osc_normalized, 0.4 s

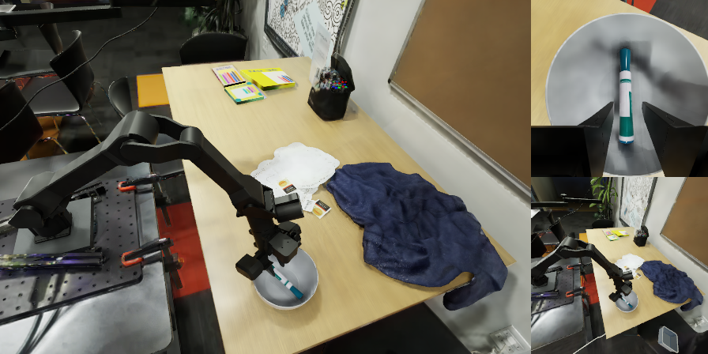R 465 -198 60, 20 -41 -89, -90 -43 0, 33. Camera 266 -473 743, 31 62 -72, 93 -37 8

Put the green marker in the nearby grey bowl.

[0.007, 0.002, 0.498, -0.003, -0.005, 0.000, -0.05]
